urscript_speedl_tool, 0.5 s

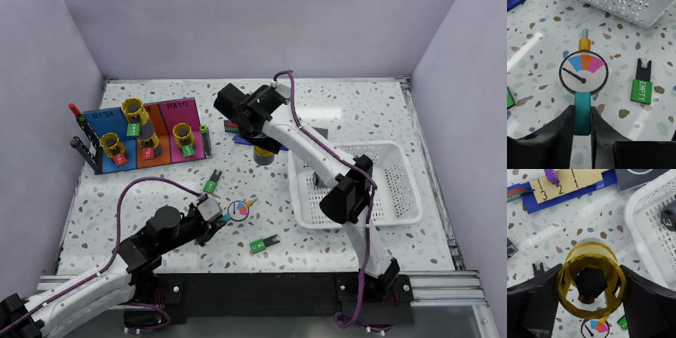R 35 766 517, 28 80 53, 88 1 -48, 56. L -85 869 330, 76 35 54, 57 3 -82, 18. Camera 967, 0 87 49, 100 0 0

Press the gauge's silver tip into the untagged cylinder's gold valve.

speedl(in_tool([-0.099, -0.020, 0.050, -0.02, 0.00, 0.04]), a=5) # right
rq_move(129) # right
speedl(in_tool([0.007, -0.005, -0.057, 0.03, 0.00, -0.01]), a=5) # left
rq_move(255) # left
